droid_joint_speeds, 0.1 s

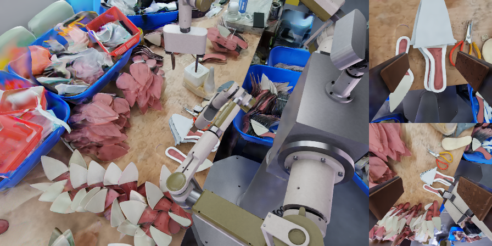R joints 20 73 -83 -71 -98 -38, 485 -155 381, 0 0 -100, -97 -26 0, 83. L joints 22 103 -90 -46 99 -94, 388 -72 154, 39 -1 -92, -9 -100 -3, 73. Camera 175 547 1073, 24 -53 -81, -91 -41 0

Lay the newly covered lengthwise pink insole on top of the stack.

[0.00, 0.00, 0.00, 0.00, 0.00, 0.00, 0.00, -0.59, -0.09, 0.03, -0.71, -0.13, -0.03, 0.13]
